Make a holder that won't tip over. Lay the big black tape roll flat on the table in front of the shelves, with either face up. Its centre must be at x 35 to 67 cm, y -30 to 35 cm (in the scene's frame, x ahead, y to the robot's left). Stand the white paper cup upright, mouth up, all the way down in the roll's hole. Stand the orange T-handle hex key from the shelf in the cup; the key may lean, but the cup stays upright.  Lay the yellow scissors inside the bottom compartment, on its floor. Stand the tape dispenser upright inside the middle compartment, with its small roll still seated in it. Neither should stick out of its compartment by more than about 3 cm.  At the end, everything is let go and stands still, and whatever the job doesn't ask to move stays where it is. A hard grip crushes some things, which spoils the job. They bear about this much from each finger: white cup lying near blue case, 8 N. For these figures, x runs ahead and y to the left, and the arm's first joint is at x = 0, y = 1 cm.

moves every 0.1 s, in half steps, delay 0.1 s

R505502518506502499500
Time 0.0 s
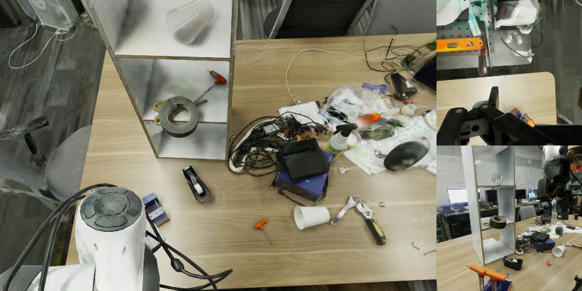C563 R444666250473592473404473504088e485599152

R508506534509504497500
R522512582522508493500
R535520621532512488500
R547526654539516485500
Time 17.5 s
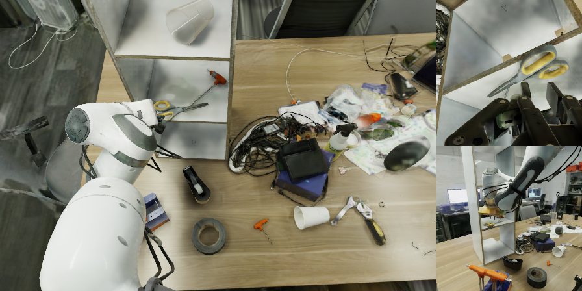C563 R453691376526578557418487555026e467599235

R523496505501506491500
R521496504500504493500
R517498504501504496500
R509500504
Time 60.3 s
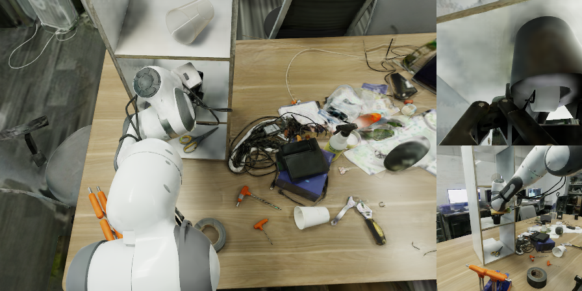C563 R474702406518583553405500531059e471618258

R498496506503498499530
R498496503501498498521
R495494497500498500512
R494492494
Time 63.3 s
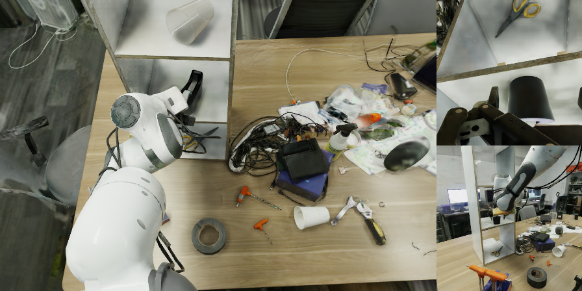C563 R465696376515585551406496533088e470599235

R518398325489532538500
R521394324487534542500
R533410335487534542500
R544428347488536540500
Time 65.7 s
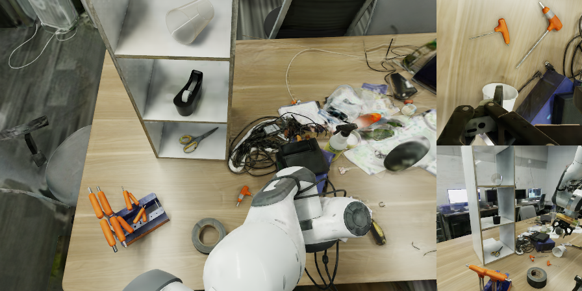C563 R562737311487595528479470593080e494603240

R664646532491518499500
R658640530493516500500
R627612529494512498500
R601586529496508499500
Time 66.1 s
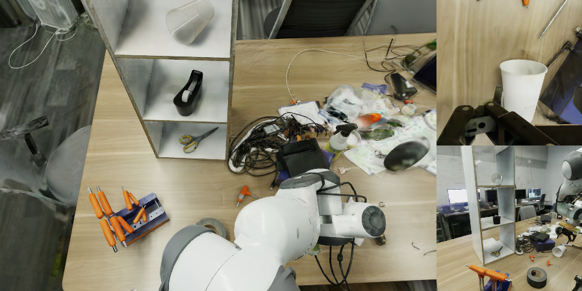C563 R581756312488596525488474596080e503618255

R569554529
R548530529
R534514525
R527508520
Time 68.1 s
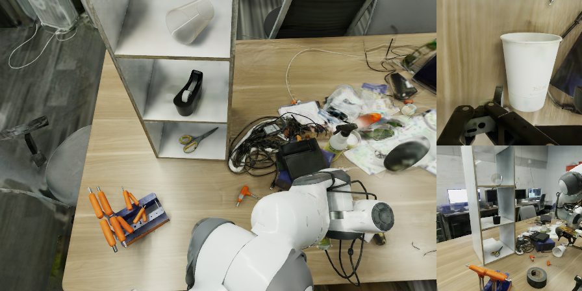C563 R589763316489596524490475596080e509630261

R497504501
R496514502
R497538508
R496562514
R500584519
R508598524
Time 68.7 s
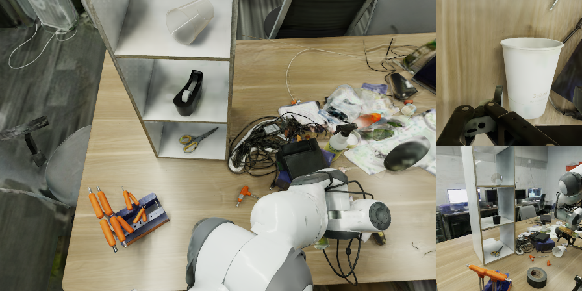C563 R587767316487596523489476596080e510632262

R517598528503504495500
R519594529503504495500
R516580527504504493500
R511568527504504493500
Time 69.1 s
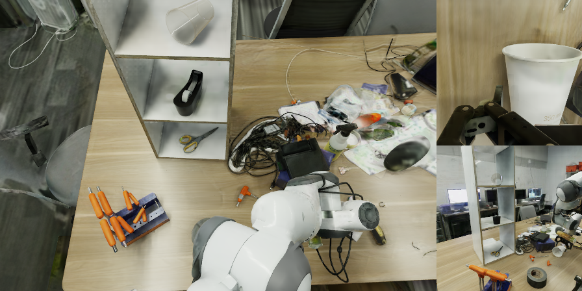C563 R586779318487597522489477597080e512639265

R498550521506504494500
R487538513505502496500
R477528506500502500500
R468520501498500503500
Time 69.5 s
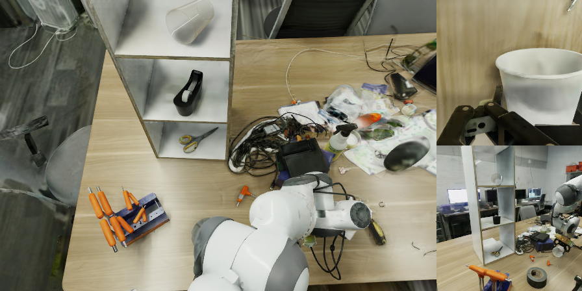C563 R583783320487597522490476597080e512643266

R458518494487498513500
R447518486478496522500
R443516481471494529500
R447518482467492531500
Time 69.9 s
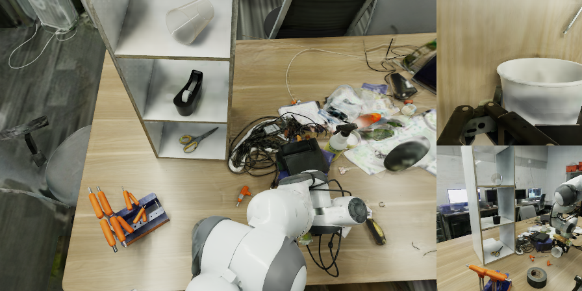C563 R575783319476596515490482598081e511644267

R452518485466492533500
R454522486465490535500
R456510490473492537500
R457496493478494541500
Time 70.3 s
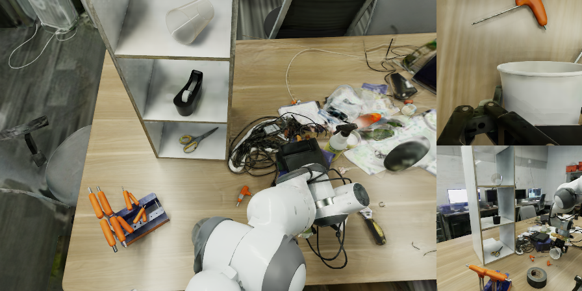C563 R565782316458591498488497599081e513647267

R464470496486496539500
R471448500491498535500
R478424505496500531500e542494477
R478408507497500529500e535480475
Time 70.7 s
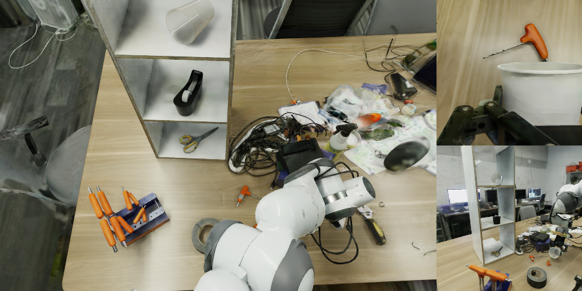C563 R559775314442581491486502599081e517649265

R480402508500500526500
R485402512500500526500
R488434511501500517500
R491468513502500511500
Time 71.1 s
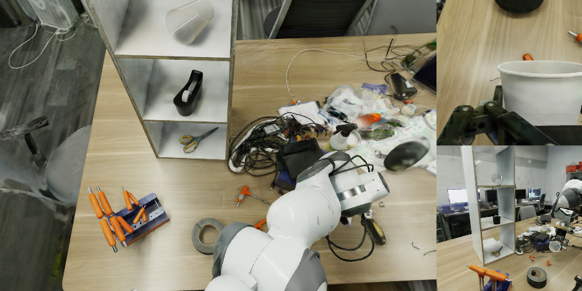C563 R558760314433573489486502599081e521646263

R491496511501500506500
R489506509
R491508511
R492508509
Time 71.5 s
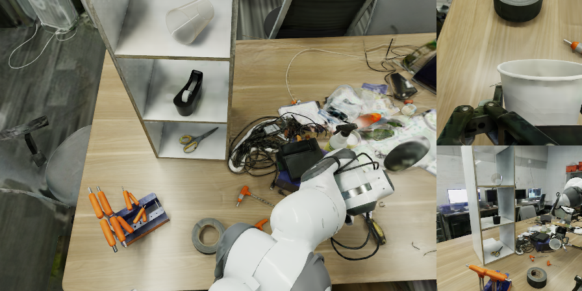C563 R557758314432573489486502599081e522645262

R496508507
R501506506
R502506504
R503504502
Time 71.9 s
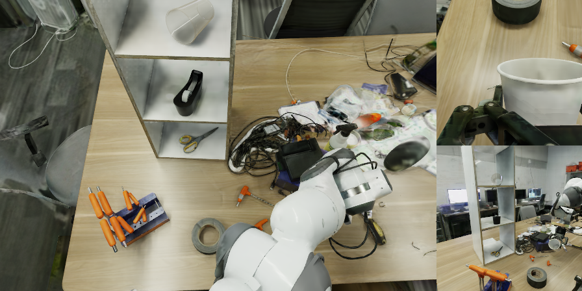C563 R556759315431572490486501599081e522646262

R501504503
hold
hold
hold
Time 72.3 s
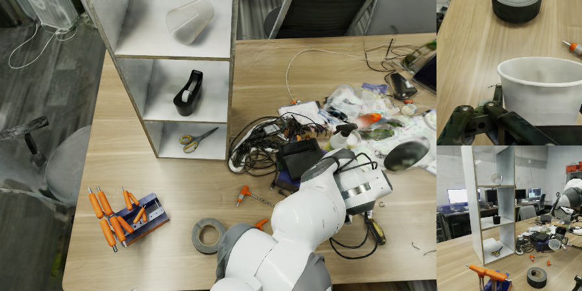C563 R557759315431572489486501599081e522646262

hold
hold
R485492497501504503500
R469484492500508507500
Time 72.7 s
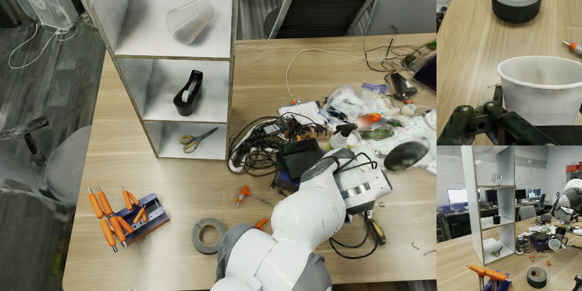C563 R557759315431572489486501599081e522646262

R428464481502516516500
R392444472502524523500
R357428463503532528500
R335418456502536533500
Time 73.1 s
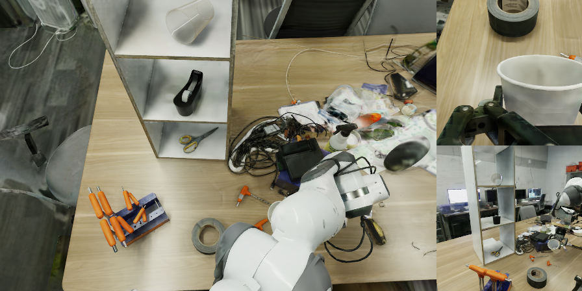C563 R547756313424565494493501600081e520641261

R319426455504538534500
R310436453504540534500
R308458457504542534500
R310478461505544532500
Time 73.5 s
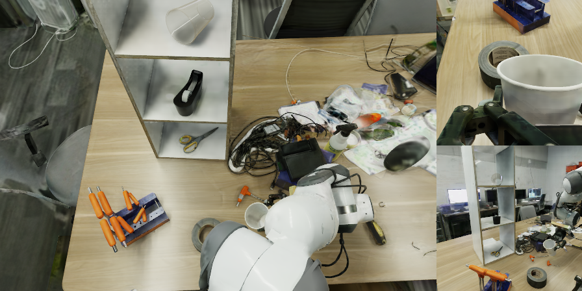C563 R523747309413548508510501600081e514629258

R314504466507544529500
R322522468511542527500
R337536471512538522500
R350544473511536519500
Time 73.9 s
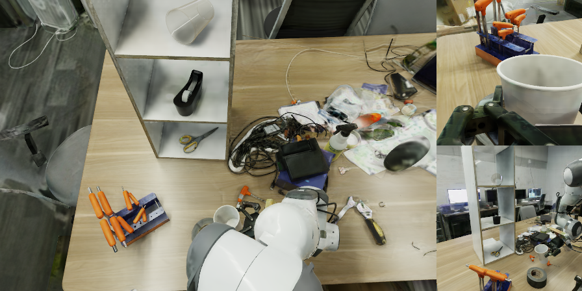C563 R496749308408529527529502596081e510624257

R388538477508528510500e494498501
R423534478507522504500e499502502
R462524482504514498500
R489514483503512495500
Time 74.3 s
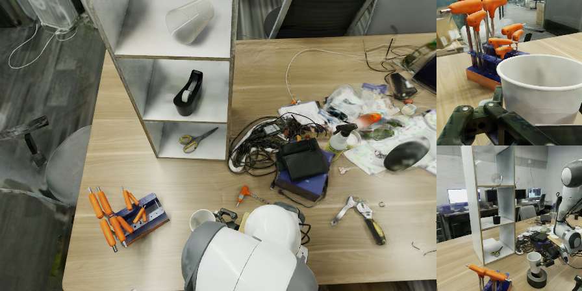C563 R480753307409520537538503592081e509626258

R503510485503508492500
R504508483501508491500
R501510484501506491500
R498510484501506491500
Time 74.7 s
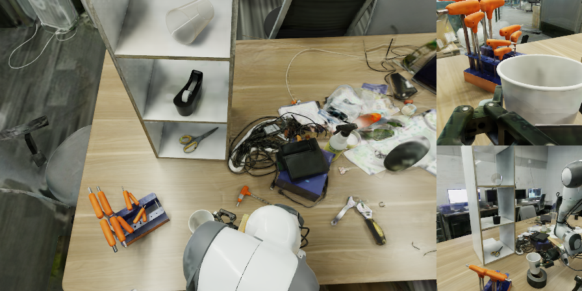C563 R481754307410520539540502591081e510626258

R496506485502504494500
R496500488
R499494494
R503492499
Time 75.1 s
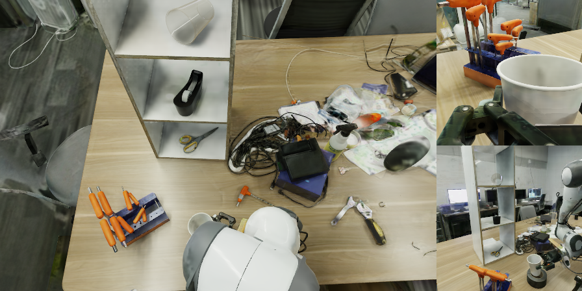C563 R480755305411522541542501591081e510626258

R503494502
R501496503
hold
hold
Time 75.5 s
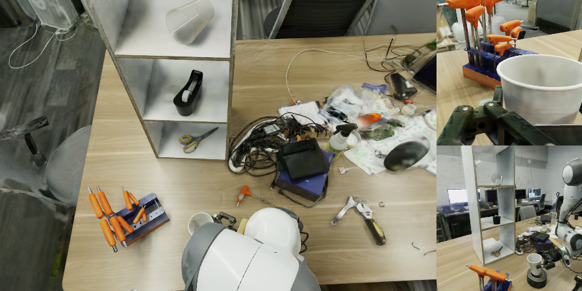C563 R481754305412522541542500591081e510624257

R500504500
R500504500
R500504500
R500504500
R500504500
R500504500
R500504500
R503506499
R504508498
R509512497
R514514497
R514518497
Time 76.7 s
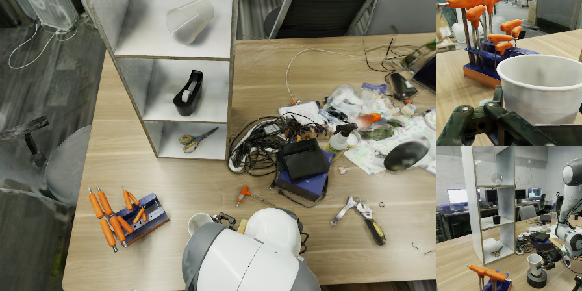C563 R481755304412522541543501590081e510625258

R514520500
R512524501
R509524501
R506526502
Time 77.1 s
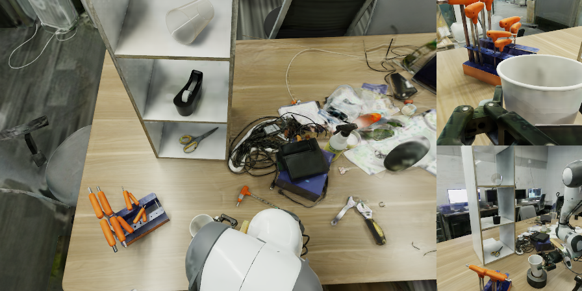C563 R482757304412522542543502590081e511627258

R503526502
R505526503
R505526503
R511526502
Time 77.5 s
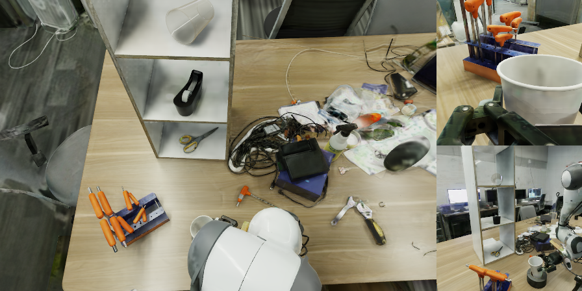C563 R482760304412523541543502590081e512629259

R513528502
R520528499
R523528498
R521530497
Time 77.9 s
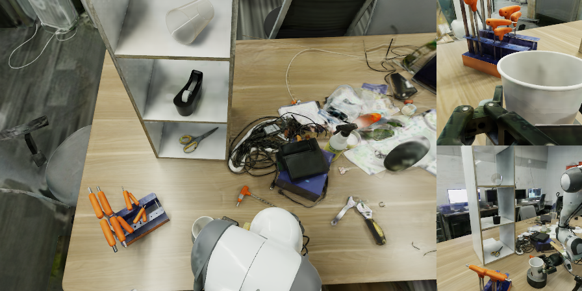C563 R484763303412523542543502590081e513632260

R517530497
R509532497504496501500
R505532496504494501500
R501530498504494501500
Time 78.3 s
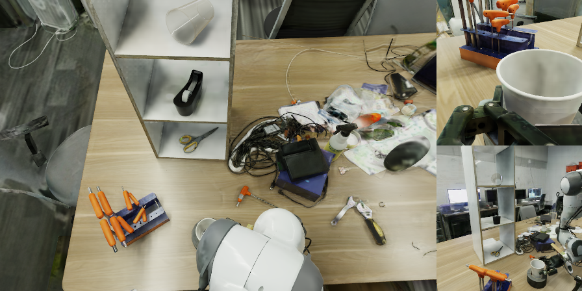C563 R486767303412524542544502590081e515635261

R500530500504496501500
R500524500504496501500
R502520501504496501500
R502514501504496501500
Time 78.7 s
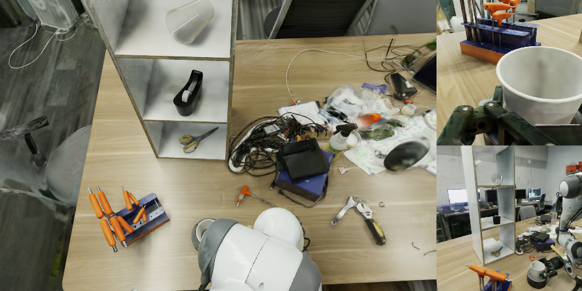C563 R486770303412524541543502590081e515638262

R502510501506498502500
R501506503506498502500
R502504504
R503504502
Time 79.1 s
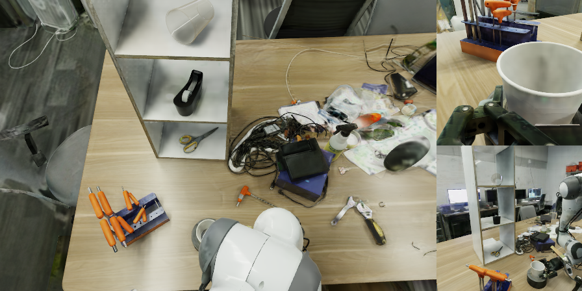C563 R486771303412524541543502590081e515639263

R503504502
hold
hold
hold
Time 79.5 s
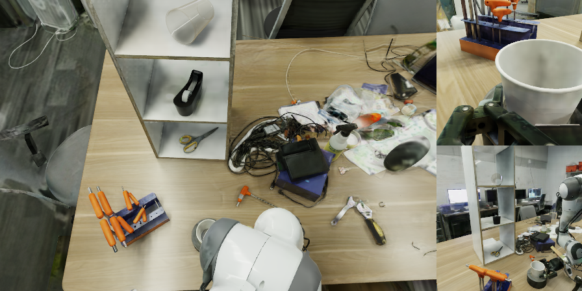C563 R486772303412523541543500590081e516640263

hold
hold
hold
hold
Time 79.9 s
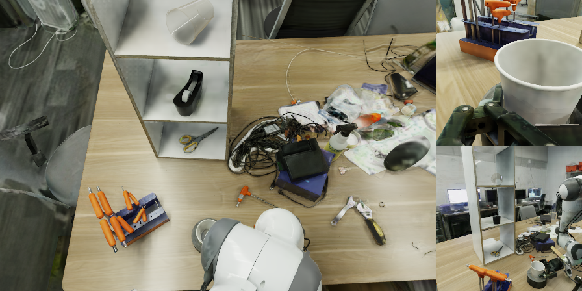C563 R486772303412522542543500590081e516641263

R499498497498498499508
R499498497498498499508
R499498497498498499506
hold
hold
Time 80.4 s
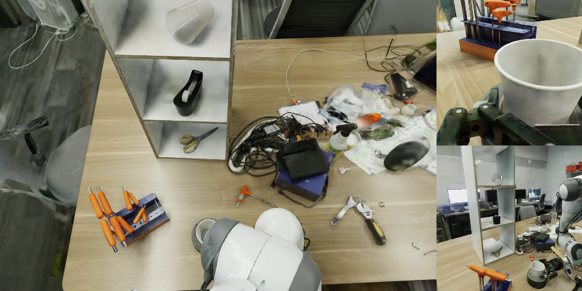C563 R486772303412522541542500591089e516641263

hold
hold
hold
hold
hold
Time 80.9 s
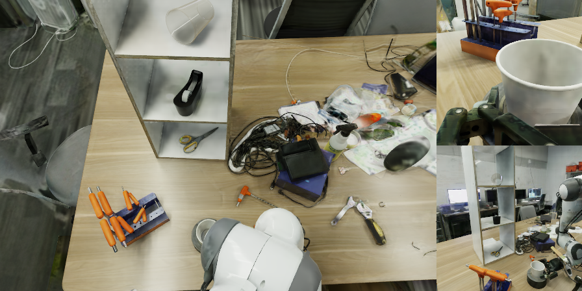C563 R486772303411522541542500591089e516641263

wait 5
R505498496
R512494493
R532486485
R549476477
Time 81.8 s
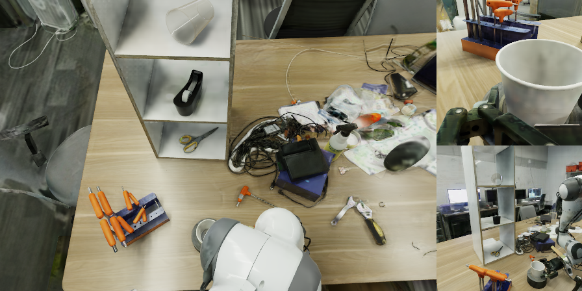C563 R487772302411523540541500591089e516640263

R561468476500502500500
R570462477498504499500
R572468497490504486500
R568476516484504473500
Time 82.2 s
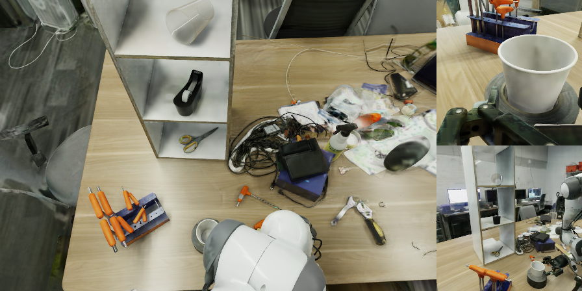C563 R498769299412528539541501591089e516636261

R563488539475504455500
R555496555467502442500
R546500564460502433500
R543500565460502430500
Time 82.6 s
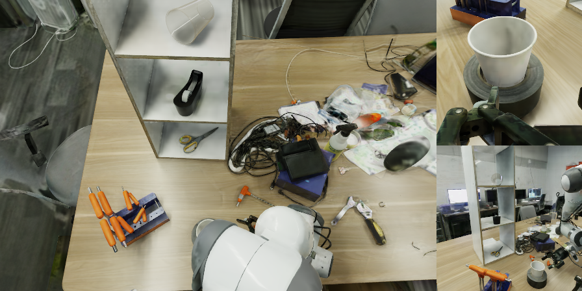C563 R510769307424555535543503590089e508627259

R546504561460502430460
R552508556460504430460
R561512552460506430460
R568516557463506430460
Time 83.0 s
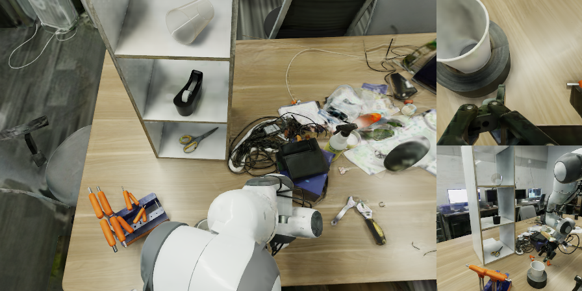C563 R517769317451585520546506589065e490620259

R570520561463506430471
R572526565464506428481
R577534565462504427491
R580542567461504424500
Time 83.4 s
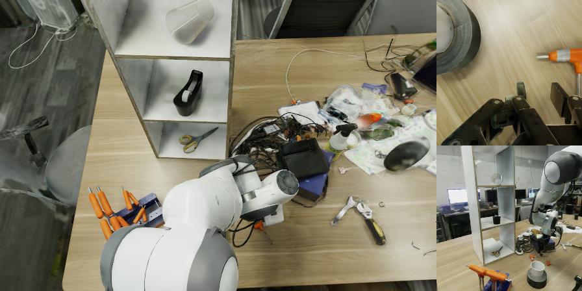C563 R526767326485599504551504586035e475623262

R581544566464504428500
R581546563464502431500
R567544547470502447500
R556542532476500460500
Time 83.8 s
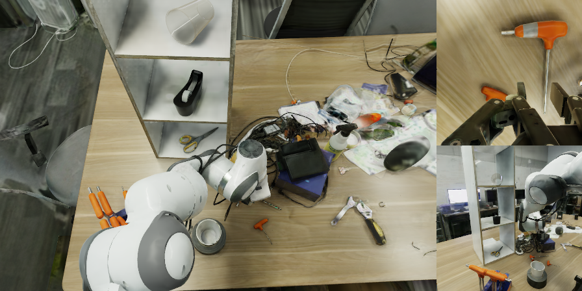C563 R534768336519597489554499584035e461636267

R541536515484500477500
R529530503488500490500e507550519
R518524495489500498500e514530514
R510520492490500501500
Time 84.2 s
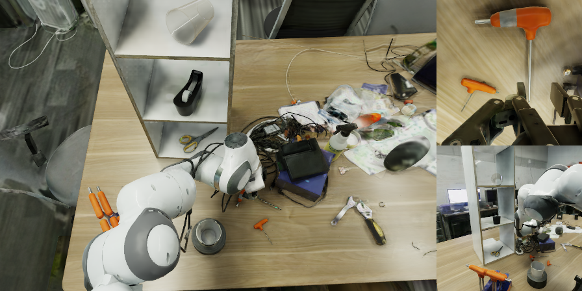C563 R538770339530594485554496584035e457646269

R507520493491500503500
R506522492492500504500
R506522494493500503500
R505518496
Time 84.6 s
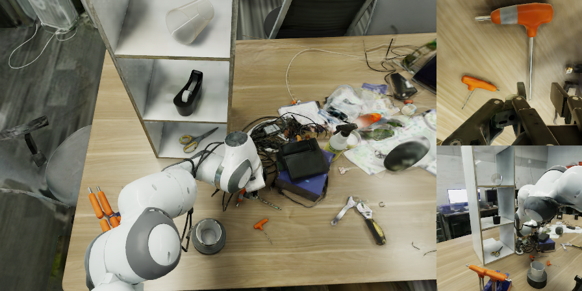C563 R539771338530594482554499584035e457647270

R500514500
R496508502
R494502501
R494498501
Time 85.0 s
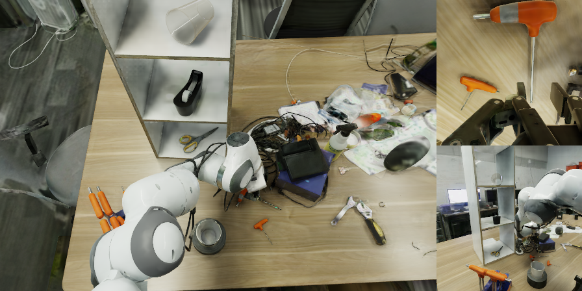C563 R540773338530594481554500584035e458649271

R497496498
R497496498
R498496496
R498496496
R498496496
R498496496
R498496496
R498496496
R497512501501494503500
R495528504501488503500
R494552506502482501500
R498570511503480499500
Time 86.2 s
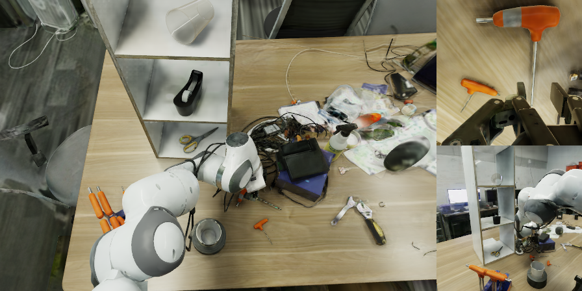C563 R538775338528594482551502586035e459650271

R506572509502484497500
R514572507502490497500
R517558511502494497500
R518546517502496497500
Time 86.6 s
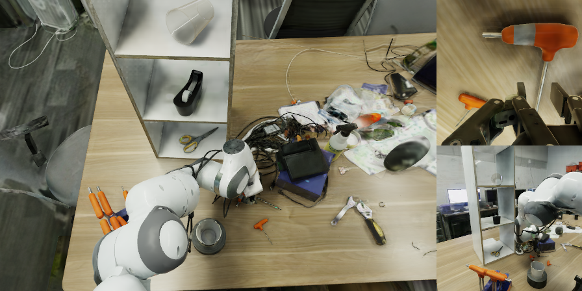C563 R536784337529594482546503589035e459652272

R517532518504496498500
R514524519505496496500
R513520516505496496500
R512518515504498498500
